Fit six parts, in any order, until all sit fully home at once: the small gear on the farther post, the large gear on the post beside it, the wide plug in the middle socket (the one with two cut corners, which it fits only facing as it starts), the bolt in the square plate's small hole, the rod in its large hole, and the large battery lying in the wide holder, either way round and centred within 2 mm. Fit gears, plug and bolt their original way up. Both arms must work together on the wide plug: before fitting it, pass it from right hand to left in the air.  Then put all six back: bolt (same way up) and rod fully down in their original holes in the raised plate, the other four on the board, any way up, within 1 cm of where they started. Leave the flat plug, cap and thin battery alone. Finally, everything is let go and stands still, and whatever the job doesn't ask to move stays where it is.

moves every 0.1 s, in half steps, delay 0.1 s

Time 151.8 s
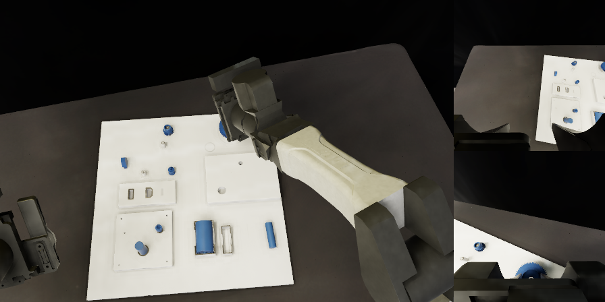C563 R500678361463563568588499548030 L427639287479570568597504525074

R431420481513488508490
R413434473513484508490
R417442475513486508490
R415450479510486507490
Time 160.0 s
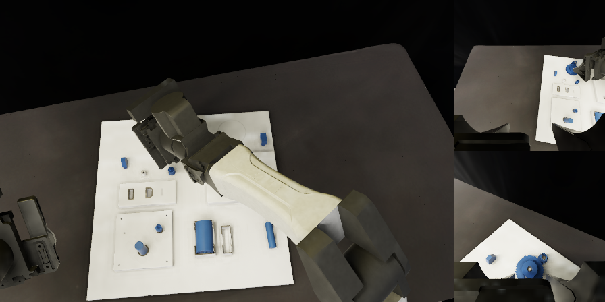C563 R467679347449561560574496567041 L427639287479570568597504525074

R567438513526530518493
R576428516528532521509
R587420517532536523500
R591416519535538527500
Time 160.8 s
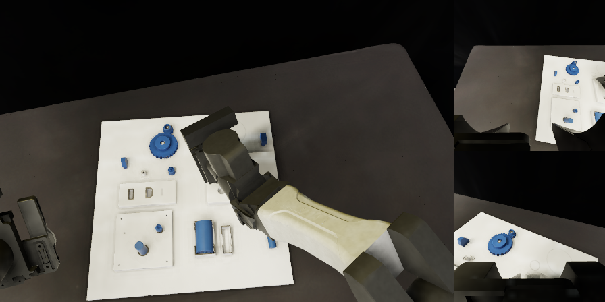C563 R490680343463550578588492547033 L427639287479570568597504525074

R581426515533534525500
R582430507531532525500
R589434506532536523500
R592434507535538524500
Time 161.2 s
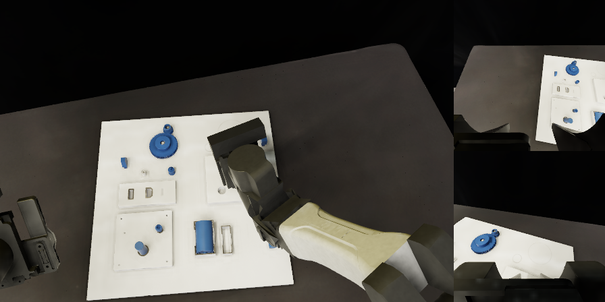C563 R501679342471542586593492536033 L427639287479570568597504525074

R585438504533536525500
R578444505532532523500
R569446506529528523500
R555446507527522520500
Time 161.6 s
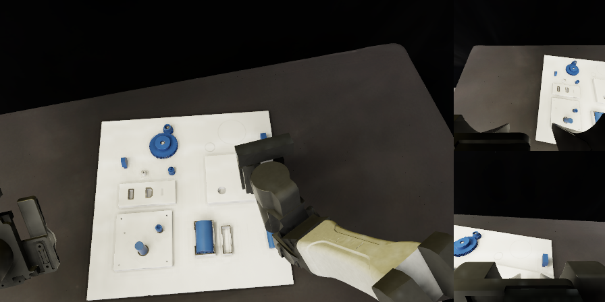C563 R512679341481534592597492523033 L427639287479570568597504525074

R540456507523518518500
R526462508520512517500
R520472507516510515500
R519486506512508513500
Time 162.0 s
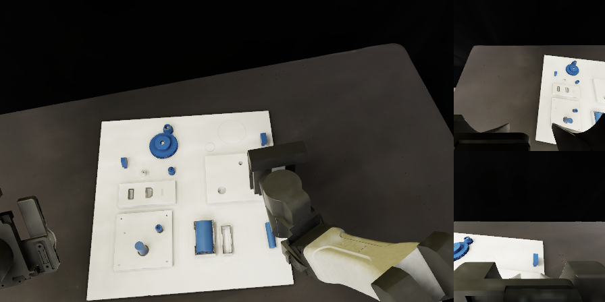C563 R516678342484528595598495518033 L427639287479570568597504525074

R521496505510508510500
R518506501506508508500
R519512499505508506500
R517510500506508508500
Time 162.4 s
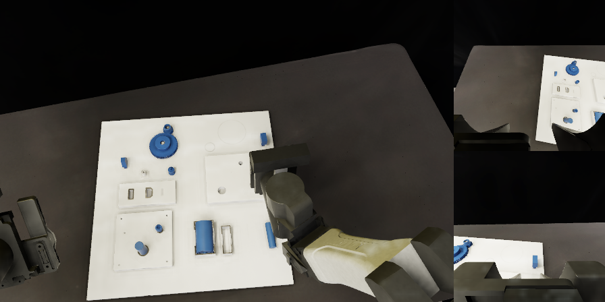C563 R516679343485525596598496517033 L427639287479570568597504525074

R517504500506508508500
R517496500506508508500
R517488500508508507500
R517486500508508507500
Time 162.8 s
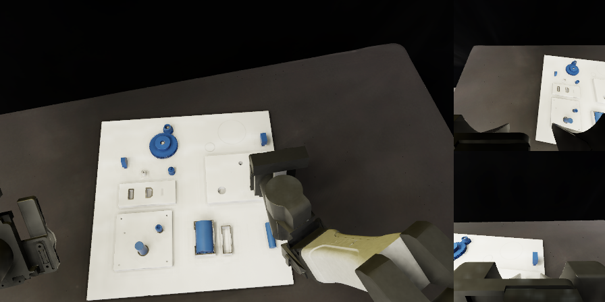C563 R516681343485525596598496517033 L427639287479570568597504525074

R517490500505508506500
R519492499505506506500
R514494499504506505500
R511490502504504505500
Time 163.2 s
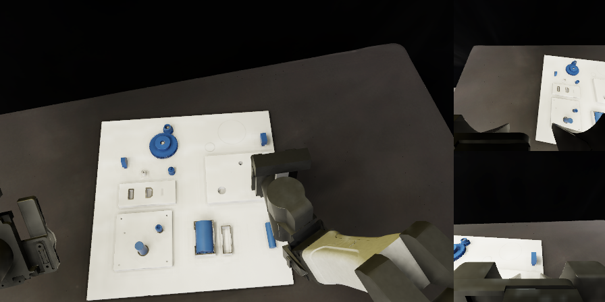C563 R517681342486524596599497515033 L427639287479570568597504525074

R505488504
R501490502
R500494500
R500494500
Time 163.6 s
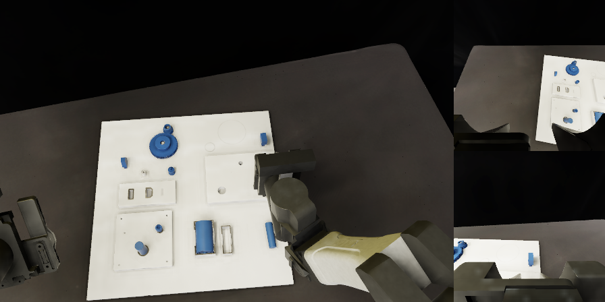C563 R518680343487523597599499514033 L427639287479570568597504525074

R500494500
R500494500
R500494500
R500494500
R497494500
R497494500
R497496500
hold
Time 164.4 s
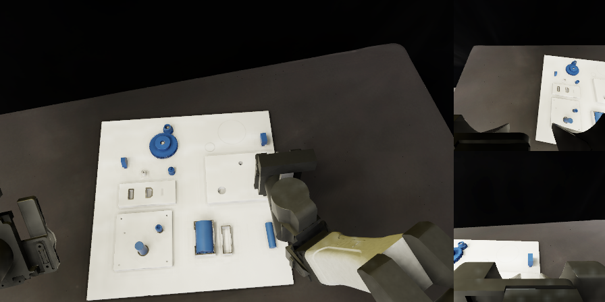C563 R519679343487522597599499513033 L427639287479570568597504525074

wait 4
R498512511
R497522522
R495526534500500500500
R491530542
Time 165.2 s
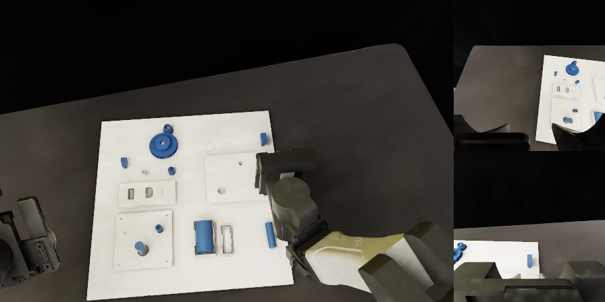C563 R519680344488522597599499513033 L427639287479570568597504525074

R489522533
R487514532
R485508531
R483510535
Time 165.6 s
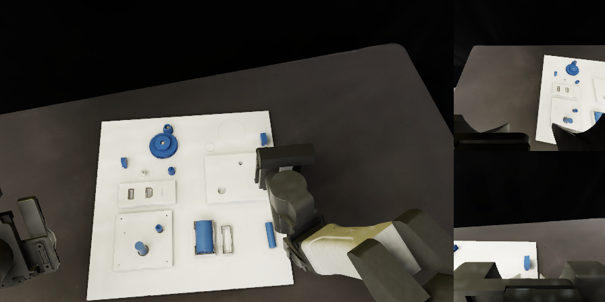C563 R520682347490523597599499511033 L427639287479570568597504525074

R486512525
R487516522
R487518522
R486518528
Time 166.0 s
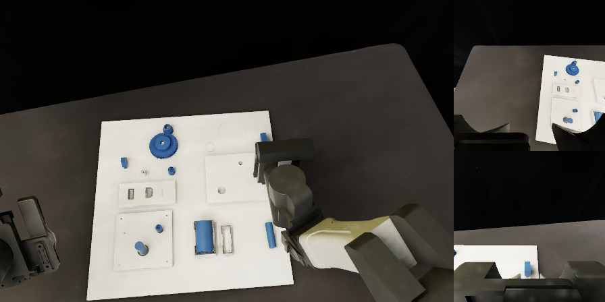C563 R519682350490522597599500511033 L427639287479570568597504525074

R487518527
R488518521
R491520514
R491522512
